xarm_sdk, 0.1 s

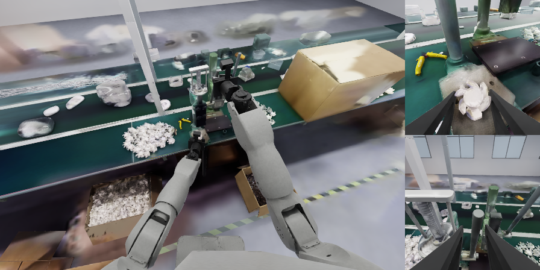R 745 0 483, 93 34 -18, 34 -94 1, 33. L 718 90 53, 93 -13 -34, -14 -99 -1, 50. Base. Camera 161 61 895, 57 0 -83, 0 -100 0
right.set_servo_cartesian([745.0, -0.2, 483.0, 177.0, -79.9, 23.1])
right.set_gripper_position(310)
left.set_servo_cartesian([717.8, 89.6, 53.3, -178.9, -70.0, -9.4])
left.set_gripper_position(470)
base.move(0.0, 0.0, 0.0)

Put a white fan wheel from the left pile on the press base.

right.set_servo_cartesian([752.1, -1.4, 478.6, 176.2, -79.4, 23.6])
right.set_gripper_position(312)
left.set_servo_cartesian([723.5, 89.1, 47.6, -179.0, -69.7, -9.1])
left.set_gripper_position(420)
base.move(-0.2, 0.0, 0.0)
